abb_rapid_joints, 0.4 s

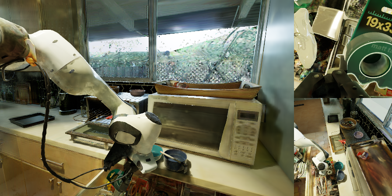R joints -22 24 -14 -119 29 123 11, 454 -240 -40, -5 40 -91, 92 37 11, 55. Camera 37 -594 433, 86 48 -18, 49 -87 0
MoveAbsJ [-21.7,23.8,-13.7,-118.7,28.8,123.4,11.2], vmax, fine, tool0;
g_MoveTo 54.6;

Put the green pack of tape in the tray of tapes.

MoveAbsJ [-23.7,33.9,-12.4,-111.9,32.6,127.7,7.1], vmax, fine, tool0;
g_MoveTo 14.8;
